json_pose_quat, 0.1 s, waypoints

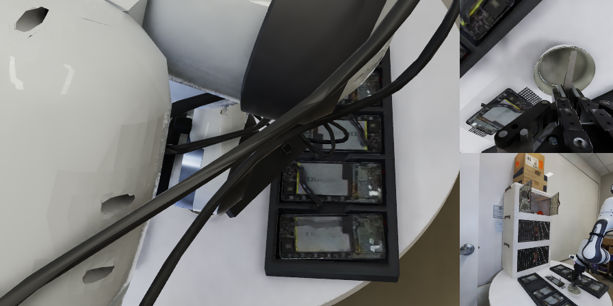R 477 -35 59, 19 20 -96, -76 65 -1, 10. Camera 0 -207 864, 53 14 -83, 8 -99 -12
{"arm": {"position": [0.477, -0.035, 0.059], "rotation": [0.128, -0.413, 0.900, 0.053], "gripper": 0.010}}

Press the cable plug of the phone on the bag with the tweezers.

{"arm": {"position": [0.531, -0.034, 0.080], "rotation": [-0.099, -0.415, 0.903, -0.046], "gripper": 0.000}}
